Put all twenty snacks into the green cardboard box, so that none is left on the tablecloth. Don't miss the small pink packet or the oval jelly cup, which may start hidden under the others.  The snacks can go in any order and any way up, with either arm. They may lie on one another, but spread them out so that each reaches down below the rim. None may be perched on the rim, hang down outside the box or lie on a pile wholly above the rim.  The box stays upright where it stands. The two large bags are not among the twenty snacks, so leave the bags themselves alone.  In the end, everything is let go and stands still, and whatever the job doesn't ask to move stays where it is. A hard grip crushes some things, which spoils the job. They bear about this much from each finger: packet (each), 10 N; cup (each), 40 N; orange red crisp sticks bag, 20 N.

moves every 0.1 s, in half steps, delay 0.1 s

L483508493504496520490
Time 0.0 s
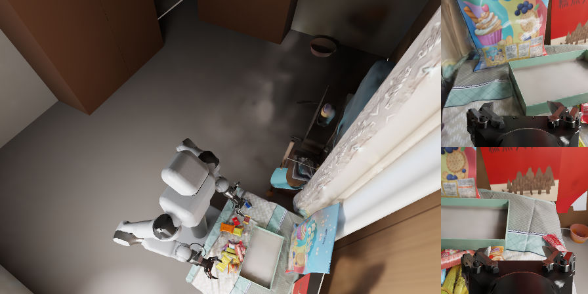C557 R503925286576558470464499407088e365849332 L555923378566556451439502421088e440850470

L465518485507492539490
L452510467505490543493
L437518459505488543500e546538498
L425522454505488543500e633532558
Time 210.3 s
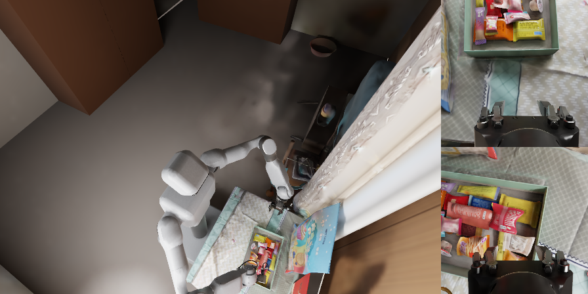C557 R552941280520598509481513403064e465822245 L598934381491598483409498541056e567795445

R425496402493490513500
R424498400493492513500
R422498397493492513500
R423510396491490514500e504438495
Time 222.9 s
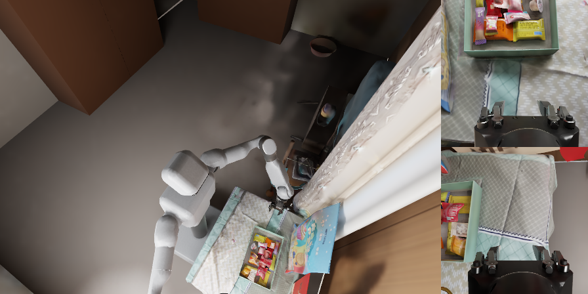C557 R525935246539591512466526410055e433801237 L598934381491598483409498541056e567795445

done
